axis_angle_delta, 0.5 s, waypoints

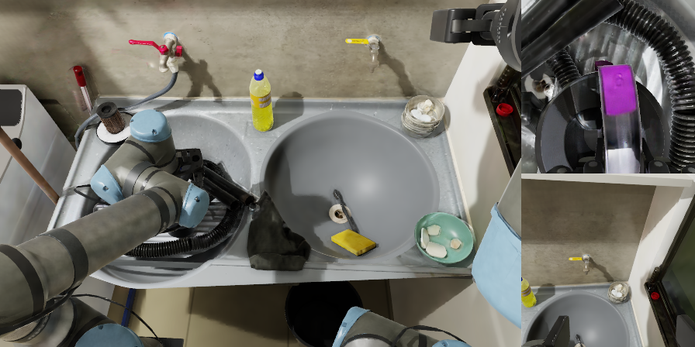R 260 -229 729, 80 -18 -57, -14 -98 11, 87. L 396 282 94, -1 4 -100, -96 -28 0, 29. Camera -109 -12 996, 55 7 -83, 6 -100 -5

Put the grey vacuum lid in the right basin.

left position: 5.8 -14.0 10.3; rotation: -0.03 0.06 -1.00 33.3; gripper: 0.0
